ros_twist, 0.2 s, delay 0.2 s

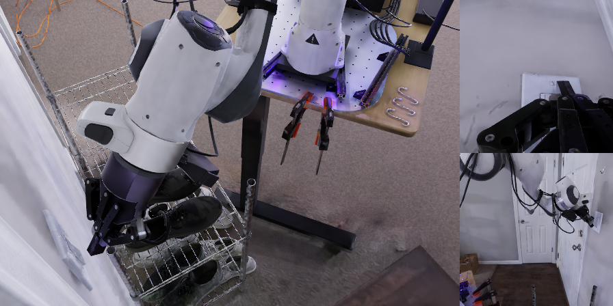R 800 -137 309, 57 -29 -77, 45 89 0, 0. Camera 947 127 863, -54 -22 -81, -38 93 0

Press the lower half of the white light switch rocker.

twist: {linear: {x: 0.014, y: -0.009, z: -0.005}, angular: {x: 0.00, y: 0.00, z: 0.00}}
gripper: {position: 0.000}
